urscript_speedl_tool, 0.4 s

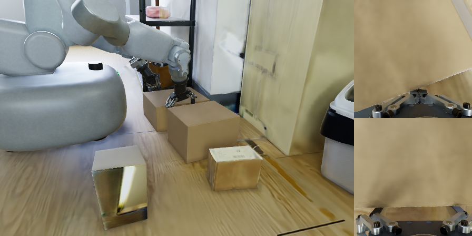R 27 428 1010, 9 94 32, 90 -21 38, 97. L -67 419 1219, 57 82 -1, -82 57 6, 0. Camera 507, 0 41 91, 100 -1 0

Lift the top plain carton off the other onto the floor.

speedl(in_tool([-0.047, 0.004, -0.038, 0.00, 0.00, 0.00]), a=5) # right
rq_move(0) # right
speedl(in_tool([-0.045, 0.012, -0.036, 0.00, 0.00, -0.01]), a=5) # left
rq_move(255) # left
